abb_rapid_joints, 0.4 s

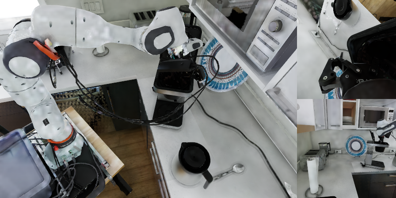R joints -8 3 -20 -106 -25 125 -29, 540 -376 307, 8 -47 -88, -19 86 -47, 87. Camera 39 -602 873, 43 44 -79, 71 -70 0
MoveAbsJ [-8.3,2.6,-20.5,-105.8,-25.2,124.9,-28.9], vmax, fine, tool0;
g_MoveTo 86.8;

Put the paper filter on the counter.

MoveAbsJ [-8.2,1.2,-20.6,-111.1,-28.6,129.8,-26.0], vmax, fine, tool0;
